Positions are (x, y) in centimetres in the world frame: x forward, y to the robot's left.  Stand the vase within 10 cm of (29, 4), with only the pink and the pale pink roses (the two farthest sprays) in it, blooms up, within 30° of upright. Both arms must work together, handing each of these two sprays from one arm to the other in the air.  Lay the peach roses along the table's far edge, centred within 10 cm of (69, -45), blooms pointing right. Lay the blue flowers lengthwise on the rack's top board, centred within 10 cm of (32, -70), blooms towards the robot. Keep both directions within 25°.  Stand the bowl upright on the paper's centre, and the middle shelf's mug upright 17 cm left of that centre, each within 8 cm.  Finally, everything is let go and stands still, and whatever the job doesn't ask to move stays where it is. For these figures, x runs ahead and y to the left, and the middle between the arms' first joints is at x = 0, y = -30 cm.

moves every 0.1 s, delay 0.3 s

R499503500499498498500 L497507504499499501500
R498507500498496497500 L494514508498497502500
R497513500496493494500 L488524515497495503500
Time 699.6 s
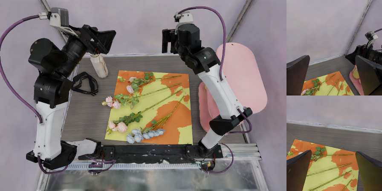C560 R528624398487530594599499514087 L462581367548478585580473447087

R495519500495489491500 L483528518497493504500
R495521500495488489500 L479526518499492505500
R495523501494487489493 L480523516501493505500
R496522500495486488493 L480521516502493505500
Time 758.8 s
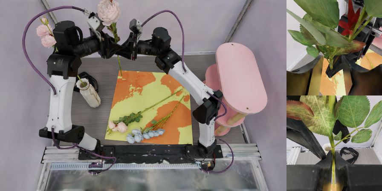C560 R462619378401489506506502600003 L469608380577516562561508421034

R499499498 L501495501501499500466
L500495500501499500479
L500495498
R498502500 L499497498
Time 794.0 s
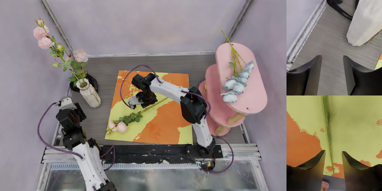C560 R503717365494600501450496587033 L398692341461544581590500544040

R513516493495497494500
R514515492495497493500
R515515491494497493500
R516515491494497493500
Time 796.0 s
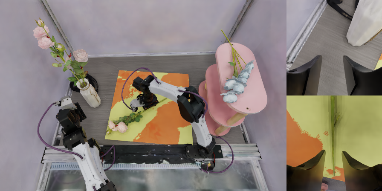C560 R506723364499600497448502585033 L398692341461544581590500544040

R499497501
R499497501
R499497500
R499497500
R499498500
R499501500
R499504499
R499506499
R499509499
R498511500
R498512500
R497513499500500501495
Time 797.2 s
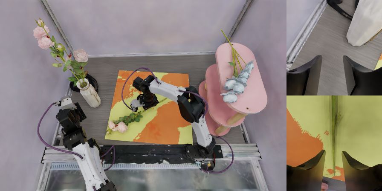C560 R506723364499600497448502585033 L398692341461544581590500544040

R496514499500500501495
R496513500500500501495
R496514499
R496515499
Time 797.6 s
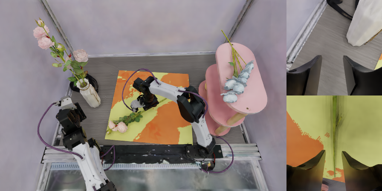C560 R507725363499600497448502585031 L398692341461544581590500544040

R496516498
R496516498
R496518498
R496518498
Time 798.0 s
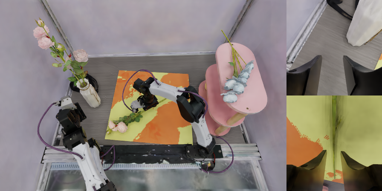C560 R507726363499600498448501585028 L398692341461544581590500544040

R496519498
R496520498
R497521497
R497523496
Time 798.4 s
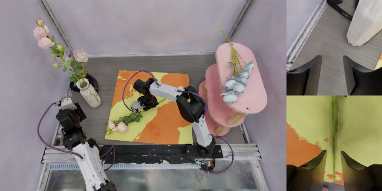C560 R506728364498600498448500585028 L398692341461544581590500544040

R497524497
R497524497
R498522497
R498520496498500498500
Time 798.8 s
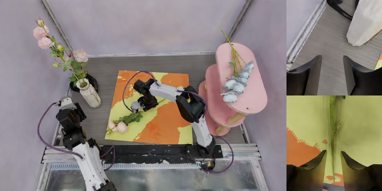C560 R506729364497600499448499585028 L398692341461544581590500544040

R499520495497500498472
R499520495497500498472
R500520495497500498482
R500520496497500498500
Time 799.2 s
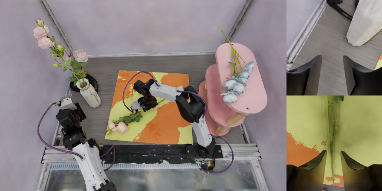C560 R506730364497600500447498585023 L398692341461544581590500544040

R500518496497500498500
R500500500500500500500
hold
hold
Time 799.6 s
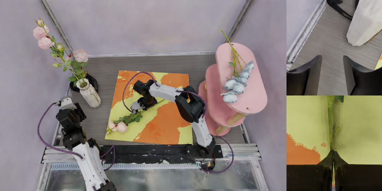C560 R506730364497600500447498585000 L398692341461544581590500544040

hold
R500499500
R500497500
R500497500500500500520
R500497500500500500520
R500497500500500500518
R501498497
R502498496
R502498496
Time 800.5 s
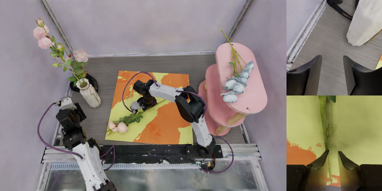C560 R505730365496600502447496585018 L398692341461544581590500544040

R502498496
R500499494
R499500492
R498500491
R498503492
R498505494
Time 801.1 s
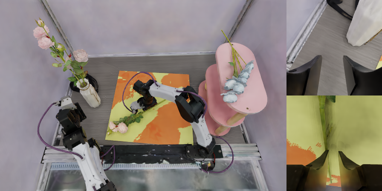C560 R505730365496600502447497585019 L398692341461544581590500544040

R498506495
R498506496
R499506496
R499506495
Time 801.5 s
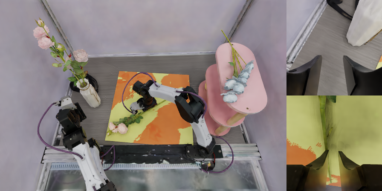C560 R505730364497600501447498585019 L398692341461544581590500544040

R499506495
R500505495
R500505495
R500505496
R500505496
R500505496
R500505496
R500499496
R500493496
R500489496
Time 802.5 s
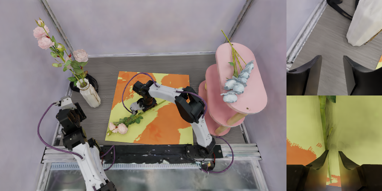C560 R505730364497600501447497585019 L398692341461544581590500544040

R498485497
R498485498
R497485500
R497486502
R497486503503500503500
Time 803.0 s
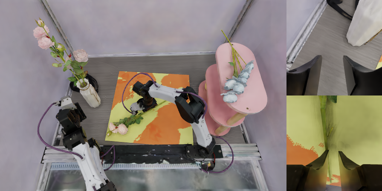C560 R505730362498600500447499585019 L398692341461544581590500544040

R497487503504500503500
R498487501504500503500
R498488502504500503500
R497488505504500504500
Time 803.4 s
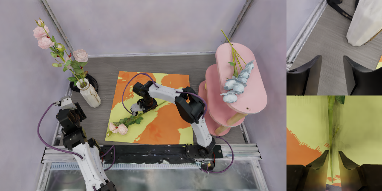C560 R506730360500600497447502585019 L398692341461544581590500544040

R496488507504500504500
R496488507504500503500
R496489508504500503500
R496488508504500503500
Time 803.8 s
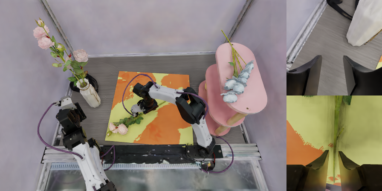C560 R507730359500600496447503585019 L398692341461544581590500544040

R496489508504500503500
R497491507504500503500
R497495506503500502500
R498498506
R498501504
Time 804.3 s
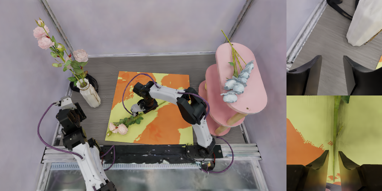C560 R507728359498600498447501585019 L398692341461544581590500544040

R499501504
R499501503
R499501502
R499502501
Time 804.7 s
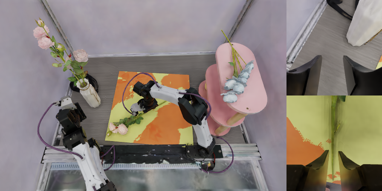C560 R506726359497600499447499585019 L398692341461544581590500544040

hold
hold
hold
hold
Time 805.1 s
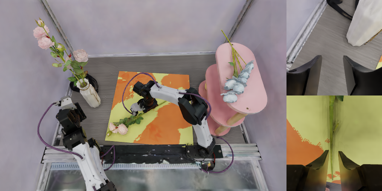C560 R506726360497600500447498585019 L398692341461544581590500544040

R500503499499501499500
R500505497498501498500
R500508496497501498500
R501511495496502497500
R502515494496502497500
R503515494497502497500
R502512494497501498500
R502512495498501499495
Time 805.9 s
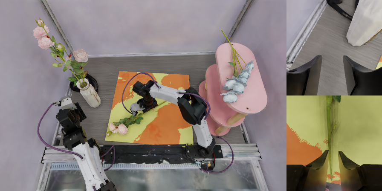C560 R505727361497600500447498585019 L398692341461544581590500544040

R502514494498501498495
R503515494497501498495
R504517492497501497500
R505516492496501497500
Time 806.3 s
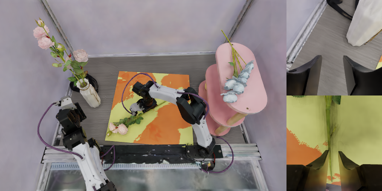C560 R505728361497600500447498585017 L398692341461544581590500544040

R506514492497501497500
R506513491497501497500
R506512491497501497500
R507512491496501497500
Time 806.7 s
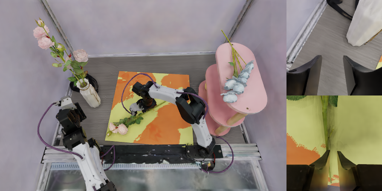C560 R504729361496600500447498585014 L398692341461544581590500544040

R507511491496501497500
R506510491497501497486
R505509492497501498486
R504508494497501498492
